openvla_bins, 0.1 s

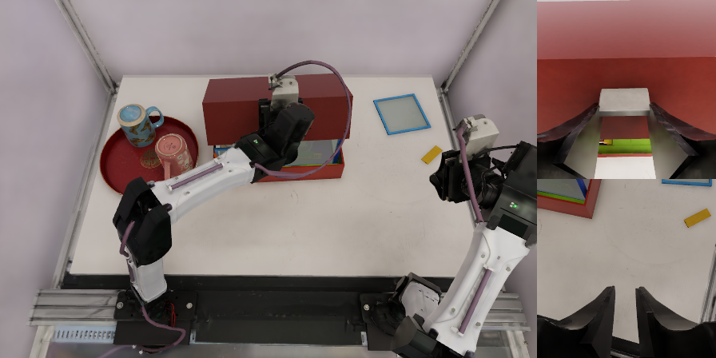R 355 -7 771, -20 -42 89, 97 -24 10, 22. L 25 -153 917, -4 -66 75, 100 -5 1, 44. Camera 981, -1 -49 -87

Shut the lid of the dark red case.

128 128 128 128 128 128 66 129 137 132 124 129 129 0
